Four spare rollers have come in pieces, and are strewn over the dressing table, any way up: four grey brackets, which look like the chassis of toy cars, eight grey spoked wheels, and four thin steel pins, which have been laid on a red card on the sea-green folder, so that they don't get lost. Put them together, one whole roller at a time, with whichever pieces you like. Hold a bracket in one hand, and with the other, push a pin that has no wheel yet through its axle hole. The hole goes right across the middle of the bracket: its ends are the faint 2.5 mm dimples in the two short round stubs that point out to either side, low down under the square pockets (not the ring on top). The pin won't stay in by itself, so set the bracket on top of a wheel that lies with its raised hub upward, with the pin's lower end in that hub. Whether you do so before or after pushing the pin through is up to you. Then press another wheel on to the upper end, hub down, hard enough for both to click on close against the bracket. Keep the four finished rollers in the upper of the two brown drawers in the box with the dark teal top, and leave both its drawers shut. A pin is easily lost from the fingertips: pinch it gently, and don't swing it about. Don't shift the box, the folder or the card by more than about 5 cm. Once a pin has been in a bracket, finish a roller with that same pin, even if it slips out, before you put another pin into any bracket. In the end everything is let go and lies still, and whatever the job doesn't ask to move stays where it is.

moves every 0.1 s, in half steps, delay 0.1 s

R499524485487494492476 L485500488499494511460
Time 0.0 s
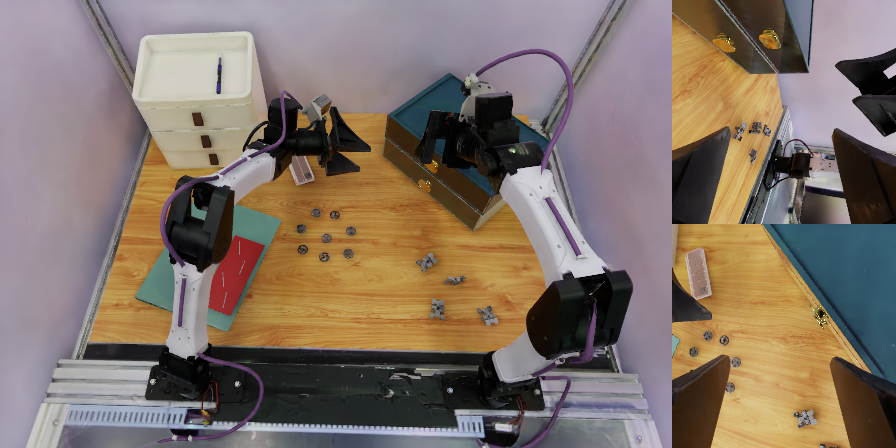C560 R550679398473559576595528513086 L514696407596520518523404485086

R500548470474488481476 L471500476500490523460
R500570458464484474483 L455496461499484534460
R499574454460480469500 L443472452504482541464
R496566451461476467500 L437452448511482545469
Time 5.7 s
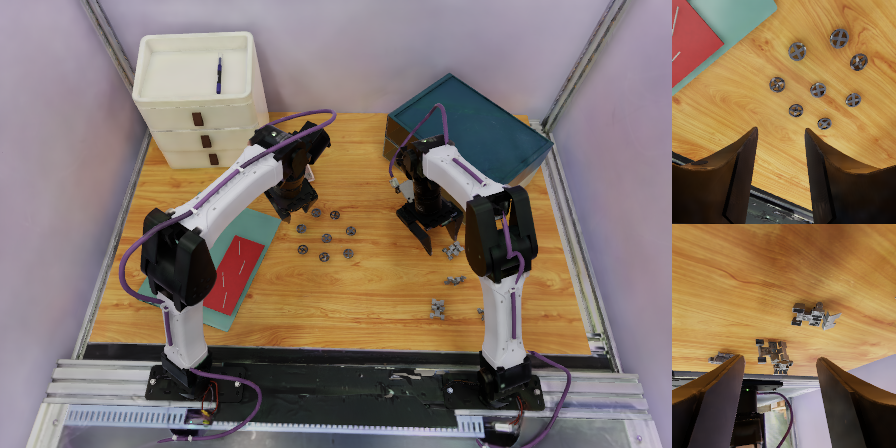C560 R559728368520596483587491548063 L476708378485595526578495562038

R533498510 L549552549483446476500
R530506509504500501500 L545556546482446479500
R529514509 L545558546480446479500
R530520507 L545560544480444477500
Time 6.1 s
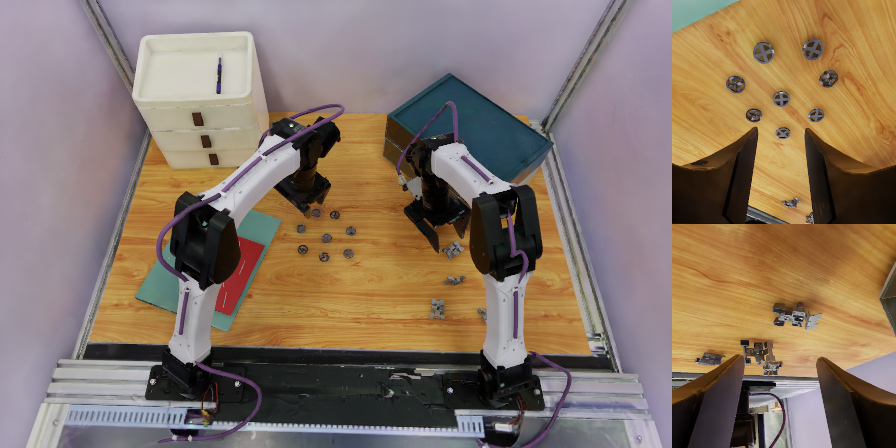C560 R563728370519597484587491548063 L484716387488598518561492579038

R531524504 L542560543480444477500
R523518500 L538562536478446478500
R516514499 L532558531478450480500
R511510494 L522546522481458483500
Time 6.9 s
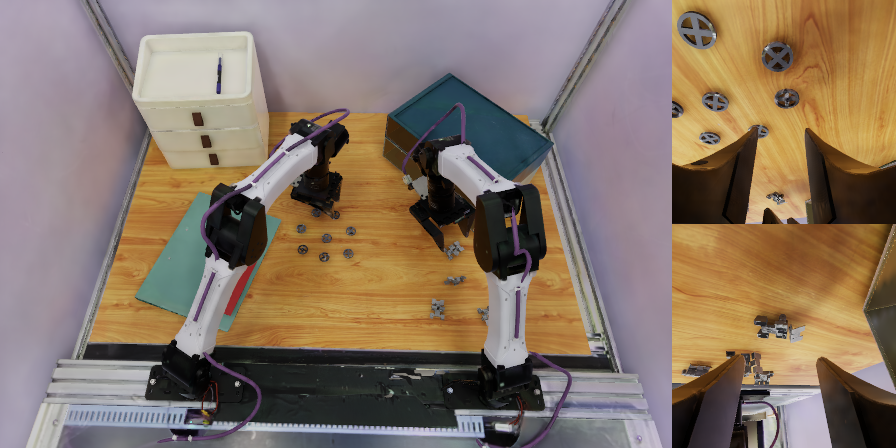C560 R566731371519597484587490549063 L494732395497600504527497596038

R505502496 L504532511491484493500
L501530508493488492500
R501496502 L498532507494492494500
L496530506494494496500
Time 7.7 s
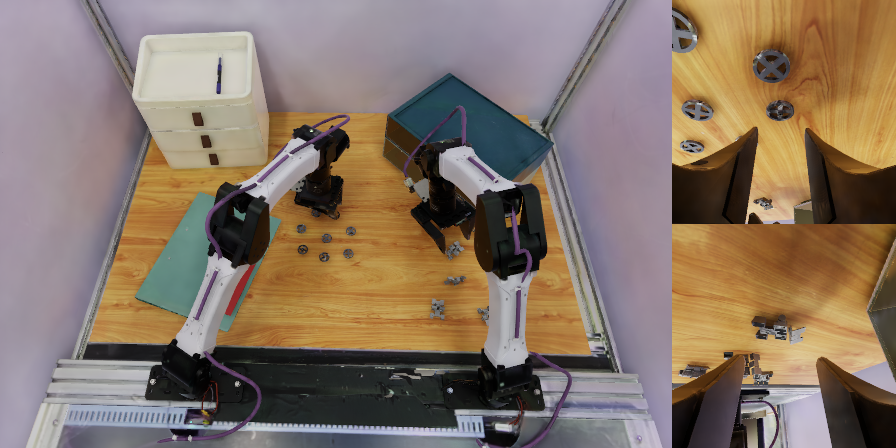C560 R567732370520597484587490548063 L496736396500600503523497597038

L492520501493496498500
L491518499493496498500
L491518499493496498500
L493516498493496498500
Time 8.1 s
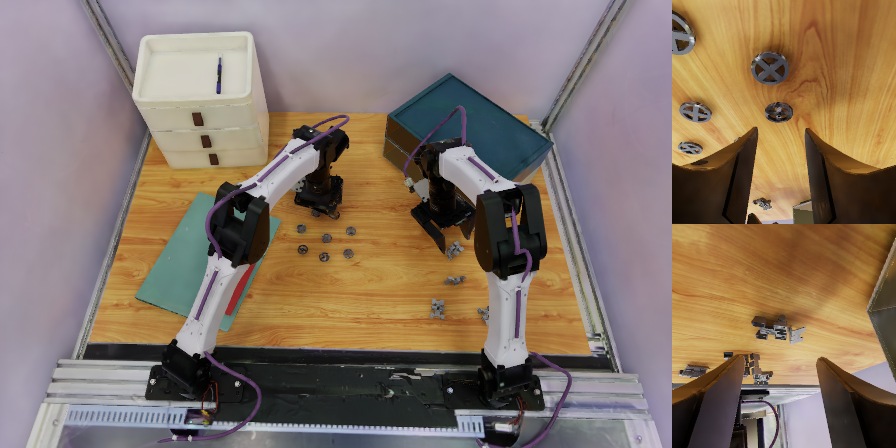C560 R567732370520597484587490548063 L495737397500600503523497597038

L495514498493498498500
L499508496
hold
L504492501
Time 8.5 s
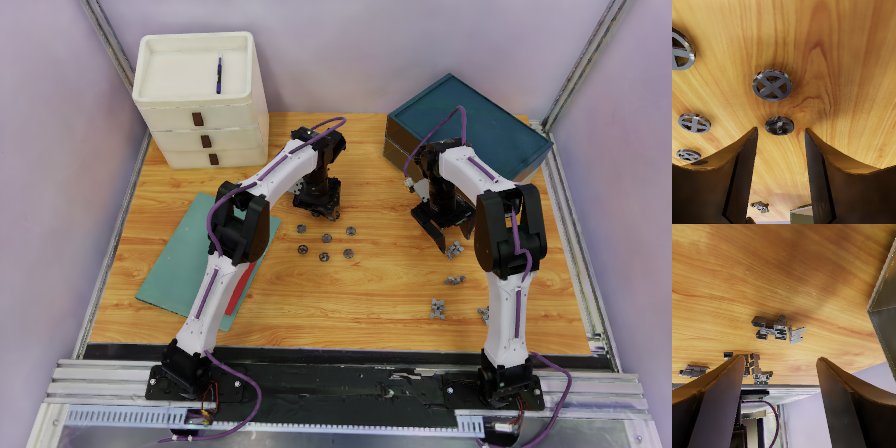C560 R567732370520597484587490548063 L494740397501600500521500598038

L503490501
L501492502
L503492501
L501492502
L501492502
L500494500
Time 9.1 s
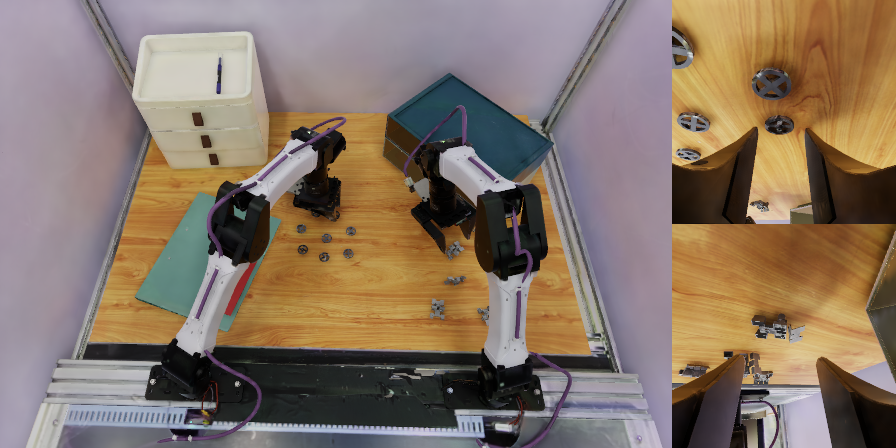C560 R566731371519597485587490548063 L495739397501600500521500598038

L499496498
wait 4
R502516499498502501500 L500500500
R503528501 L500502500
R503532501 L500504500
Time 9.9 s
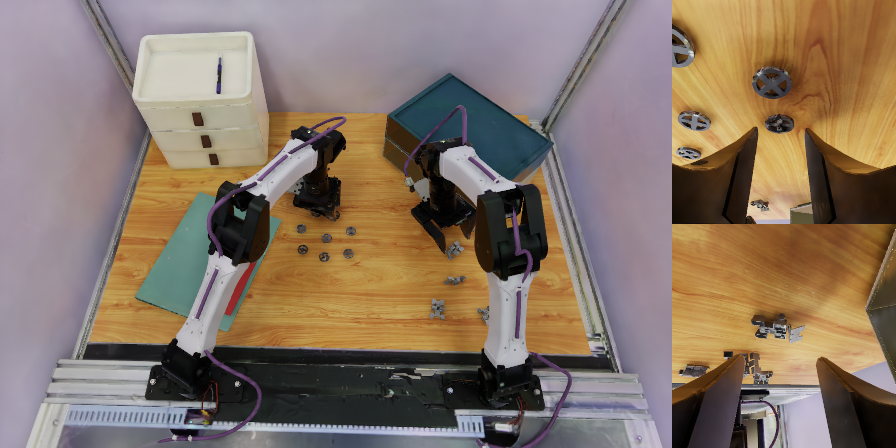C560 R567731370519597484587490548063 L495739397501600500521500598038

R501540502 L499506498
R499542503 L497508499
R497544503 L497510499
R497542503 L498508501
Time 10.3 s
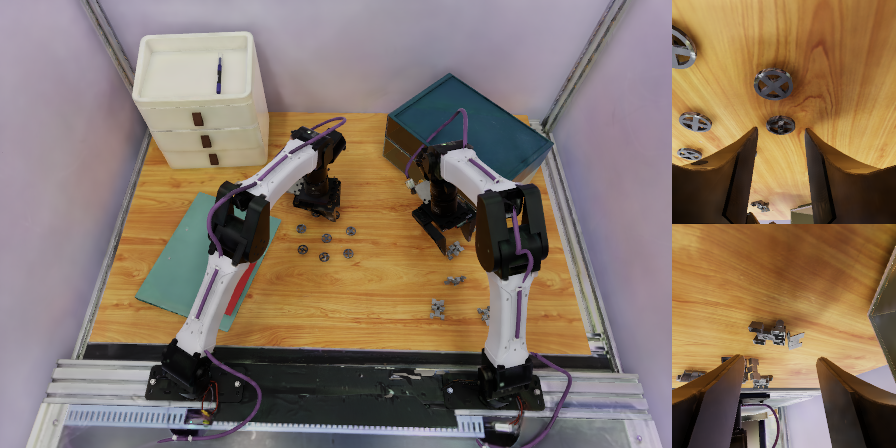C560 R567734370519597485587490548063 L494740396500600499521501598038

R497542503 L499508503
R497546503 L498508501504500501500
R498546501 L498510501
R498544501 L498506501
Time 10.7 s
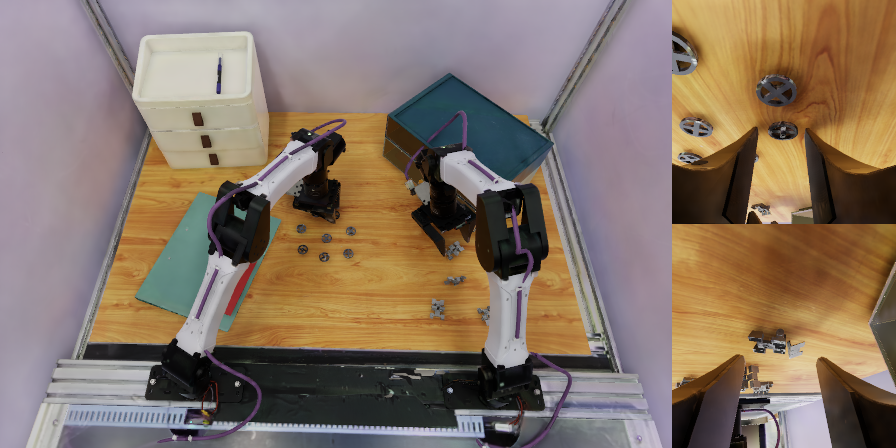C560 R567736371519597486587490547063 L494741396500600499521501598038

R497540499 L499504503
R497536499494502500500
R499534496494502500500
R499534496494502500500
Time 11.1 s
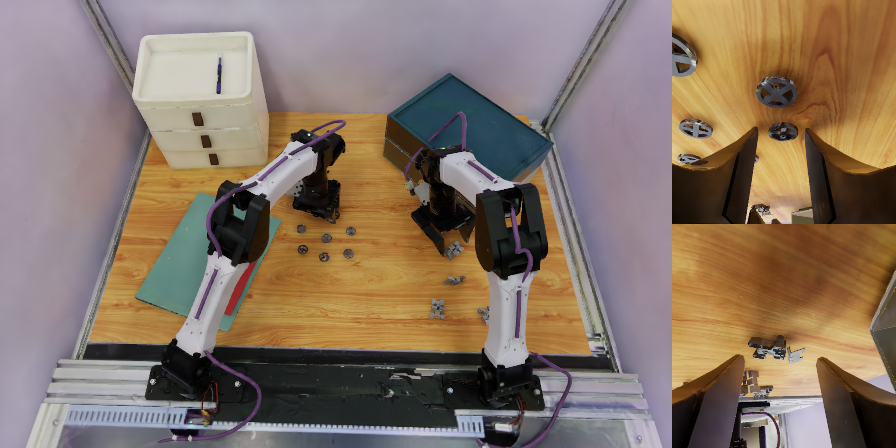C560 R567737371519597486587490547063 L494741396501600499521500598038

R499530496
R497518497 L499502503
R496506499 L496502501
R498504501 L496502501
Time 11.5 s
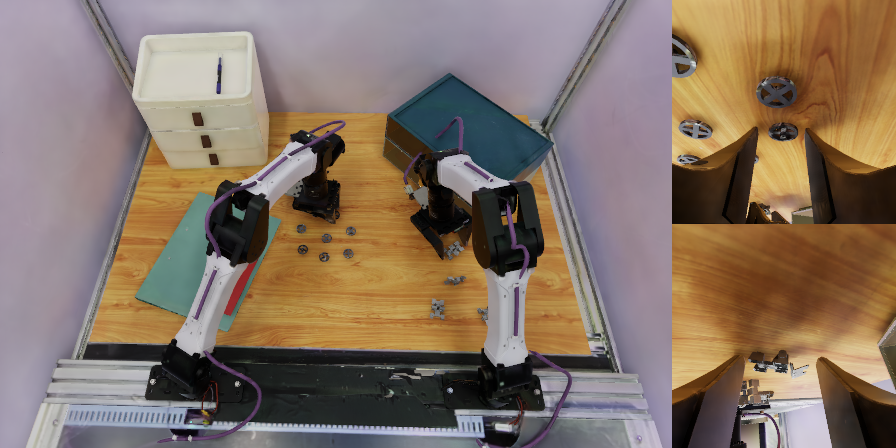C560 R567740371519597484587490548063 L494741396501600500521500598038

R498504501 L496504501
R498504501 L496502501
R498504501 L496502501
R498504501 L496502501
R498504501 L496502501
R498504501 L496502501
R498504501 L496502501
R498504501 L496502501
R498504501500500500494 L498502501501500502494
R498504501500500500494 L498502501501500502494
R498504501500500500488 L498502501501500502488
R498504501500500500488 L499502503500500500488
R498504501500500500488 L501502502500500500488
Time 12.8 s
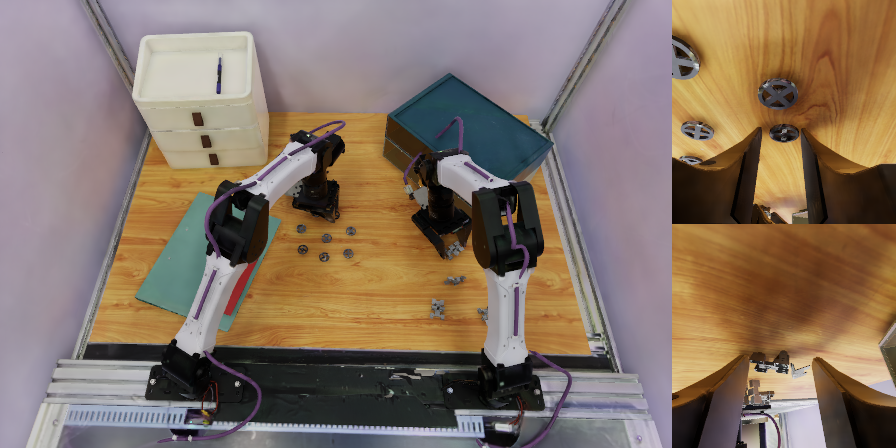C560 R567740371519597484588491547049 L493741396499600500521500598025

R500504500500500500488 L503502503499500498488
R500502500500500500488 L504502501499500498488
R500502500500500500488 L504502501499500498494
R500502500500500500494 L504502501499500498494
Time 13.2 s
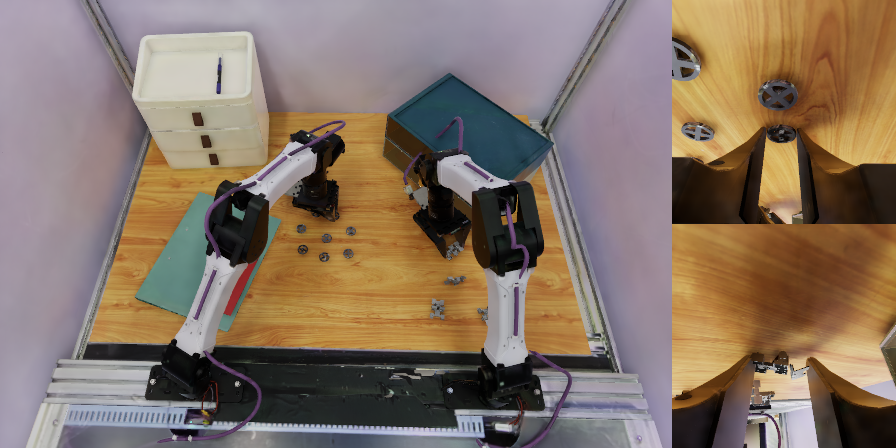C560 R567740371519597484588491547045 L493741396499600501521500598024

R500502500500500500494 L504502501499500498494
R500502500500500500494 L503502501499500498504
R499502498499500498504 L504502501
L504502501
L504502501
L503502501
L503502501
L504476501
L504452501
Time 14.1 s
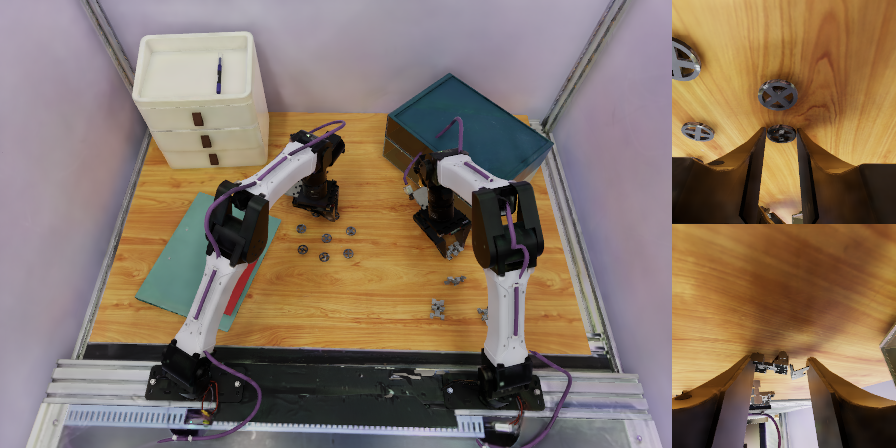C560 R567740371519597484588491547045 L493741396500600501521499598024

R502482499 L493422481499506498500
R501464497 L478400455496512499500
R494436496 L461418425492522503500
R489408491 L456422416496532499500
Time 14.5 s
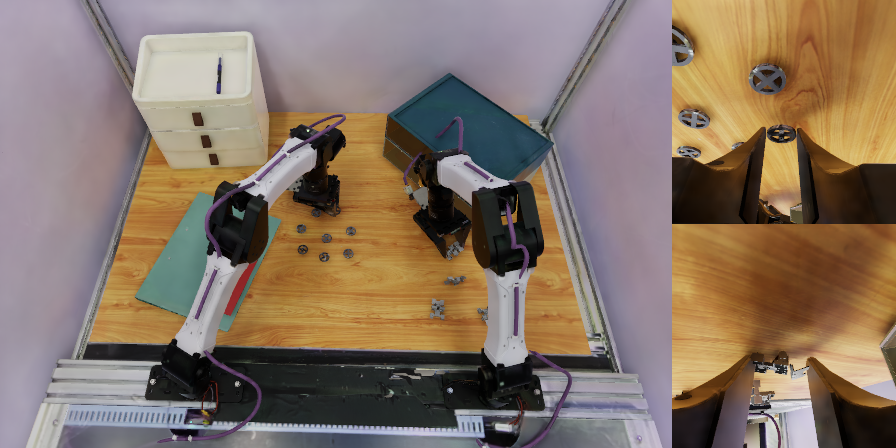C560 R567740370519597483588491548045 L493736395499600501524500597024

R485388493 L459430417499536498500
R461394480504498501500 L465444430504538494500
R439404460507494502500 L468458439506540494500
R425416448507492502500 L468466437506540494500
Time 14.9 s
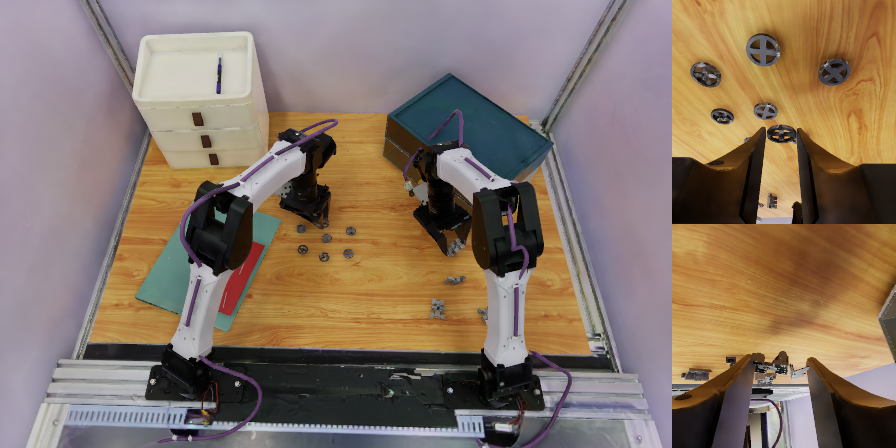C560 R564732368520596481587491548045 L486732383497600498539503592024

R418428440508494504500 L468466439506542494500
R420440434503496503500 L468462439507542491500
R426450432501498504500 L469462441507542491500
R424458433502498506500 L468466439508542493500
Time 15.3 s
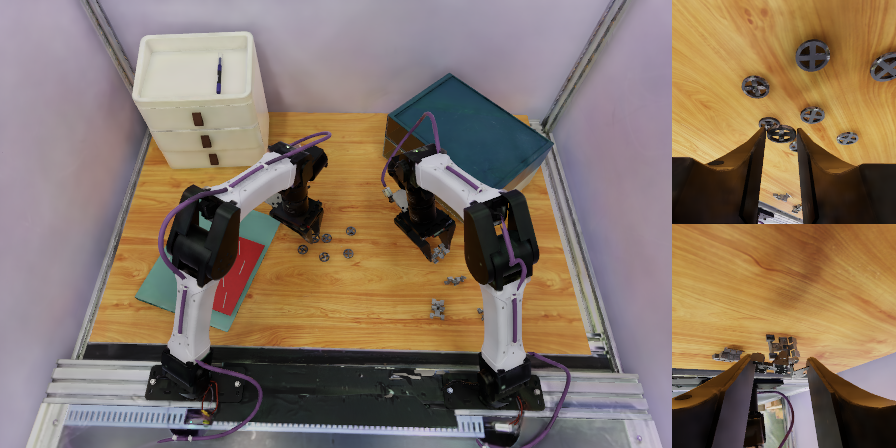C560 R552728361523596484584489554045 L480732373497600498555504583024

R421466432504498505500 L468470437506542494500
R424468433504500505500 L468474437506540494500
R433488447506500506500 L464488434504544494500
R448502461507500508500 L467498435504546494500
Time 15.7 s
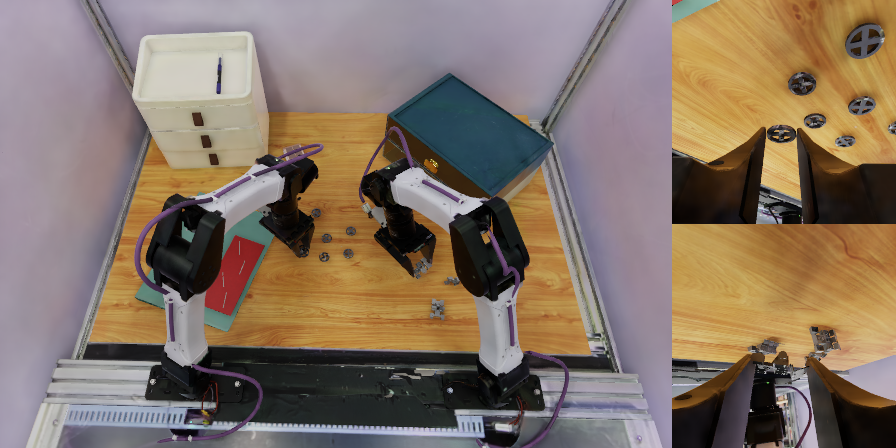C560 R541729351525595483581489557045 L474731364497600498569503573024

R464506476507502508500 L472502444504542494500
R471502489508502510500 L483510463506534494500
R471498495508502510500 L493514479506524492500
R475498494507500508500 L497516486506520492500
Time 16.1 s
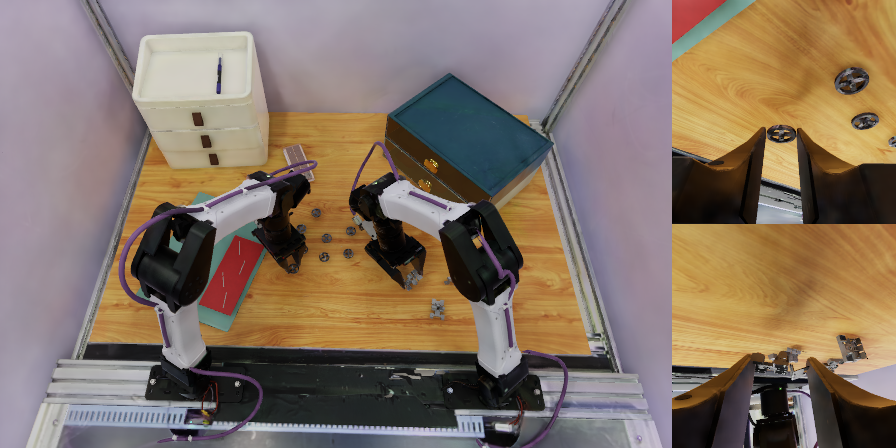C560 R538733348524596484581489557045 L470736357497600498579504561024

R478496493505500507500 L501512489506516492500
R480494492505500507500 L501508489504512494500
R483492493502500506500 L501504489504510494500
R485496493 L501504489502508495500
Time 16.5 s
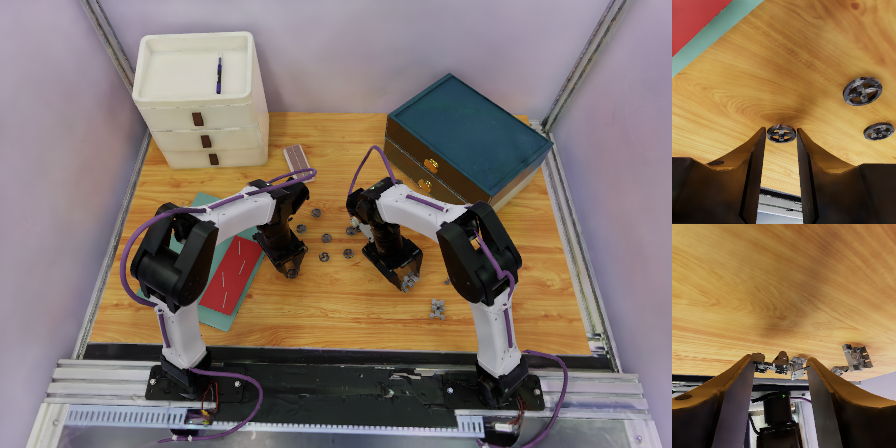C560 R537735348523596485581489557045 L470739356498600500582502557024

R485498493 L501504489501506496500
R487504492 L501504489501506496500
R488504489 L501504489501504496500
R489498491 L499504485
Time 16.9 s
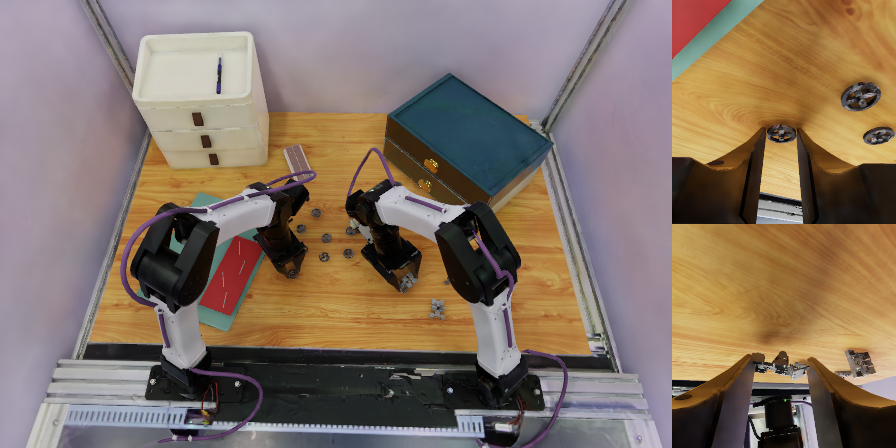C560 R536737348523596486581489557045 L470741357499600501583500556024

R487492492 L499500485
R487488494 L499500485
R487486494 L499500485
R489486491 L499500485
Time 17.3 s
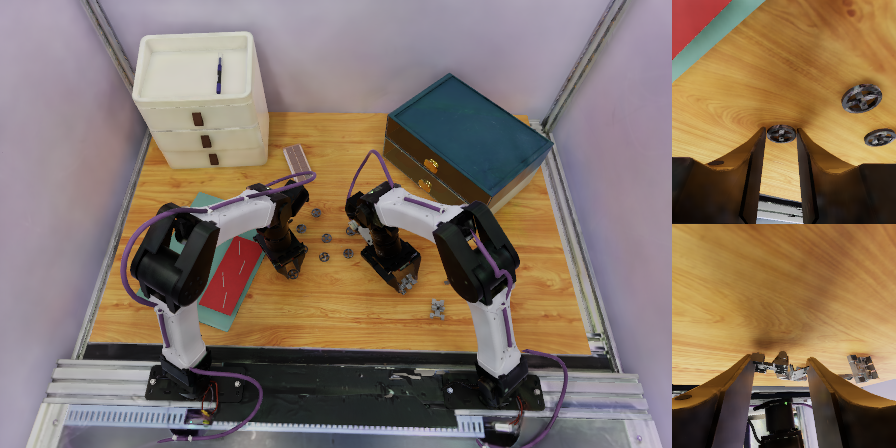C560 R536738348523596486581489557045 L470741357499600501583500556024

R489486491 L500500487
R491486493 L500500487
R494486496 L500500487
R497486499 L500500487
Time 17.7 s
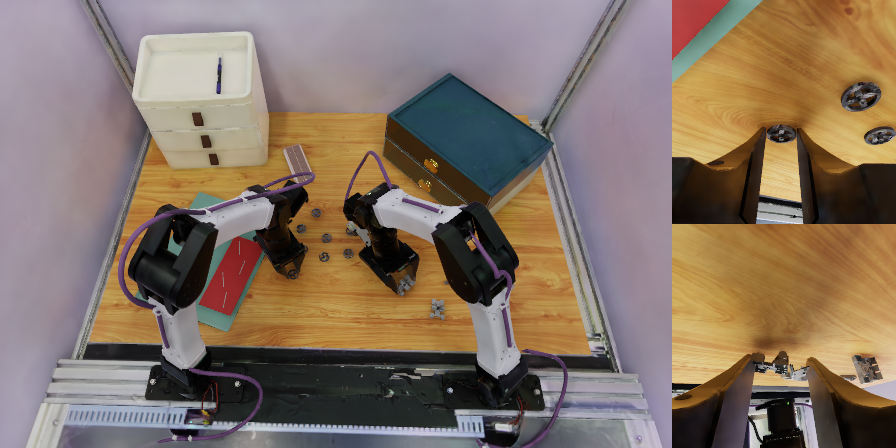C560 R535738347522597485581490557045 L470741357500600503583498555024

R498486501 L500500487
R499488503 L499500490
R498490505 L499500492
R496490506 L499500492
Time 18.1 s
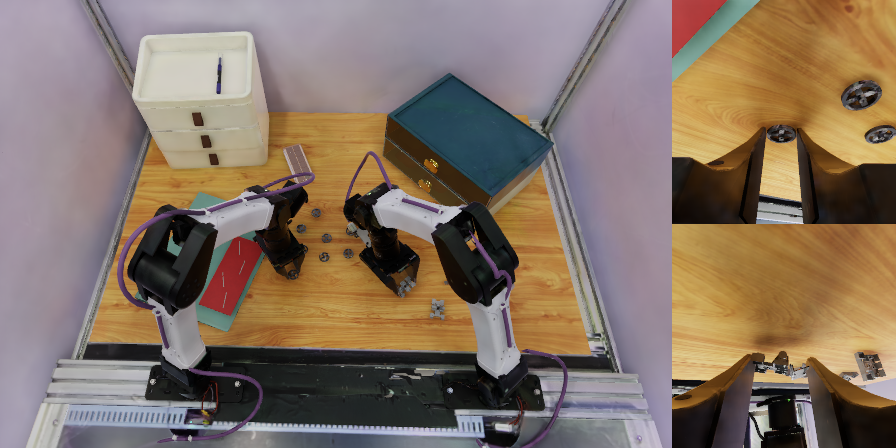C560 R535738346522596484581491557045 L470741356501600503583498555024

R496490508 L497500492
R496492508 L497500492
R496494506 L497500492
R499498503 L498500494
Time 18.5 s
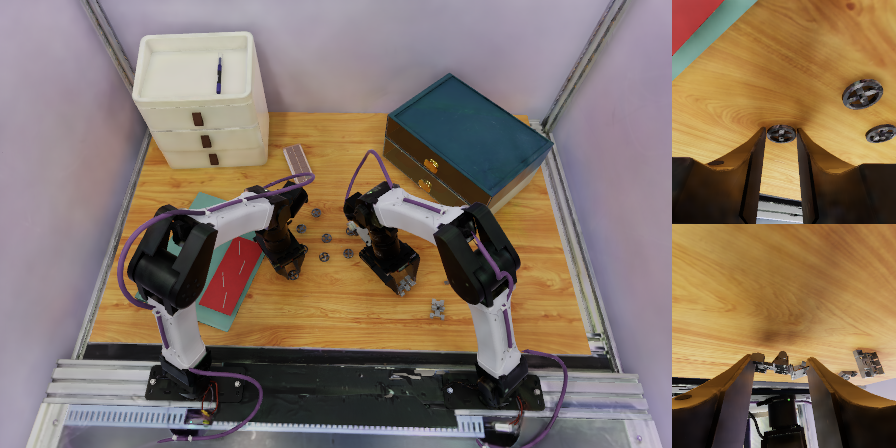C560 R535736347521597485582491557045 L470741356501600502583498555024

R501502502 L498500494
L499500496
hold
hold
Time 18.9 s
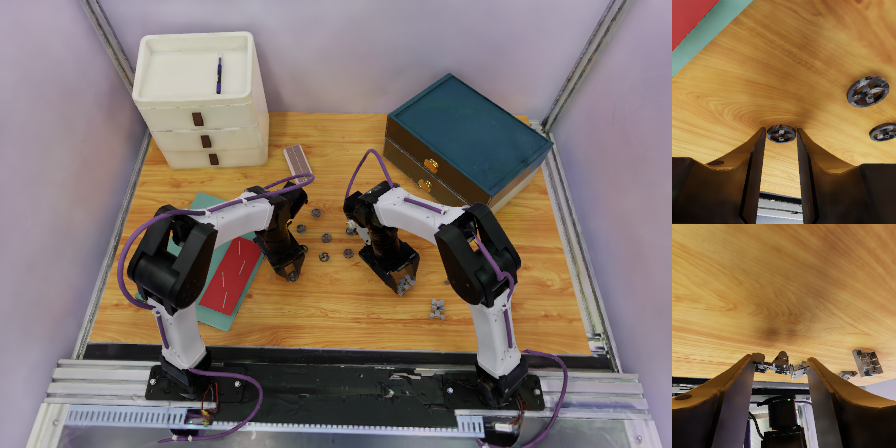C560 R535736347521597485582491557045 L470741355501600501584499555024

hold
L502498506
L503498508
L503498508
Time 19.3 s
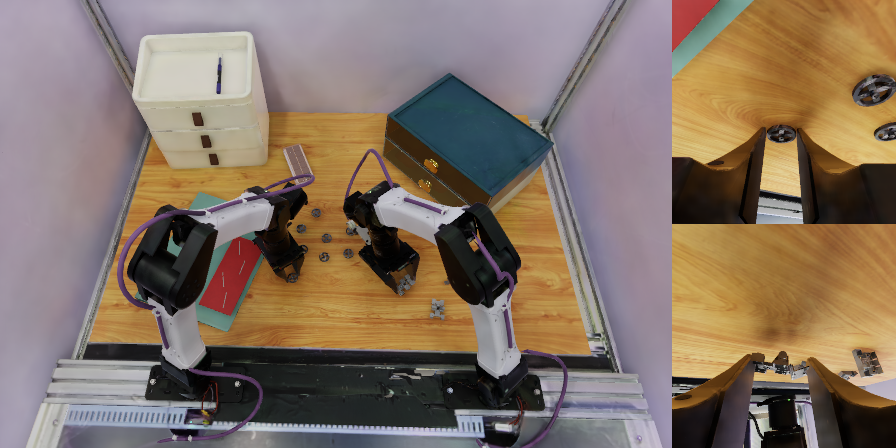C560 R535736347521597485582491557045 L470741354501600500584500555024

R500510500 L503498508503500501514
R500516500 L503498508503500501513
R500524500 L503498508502500499511
R500530500 L501498510
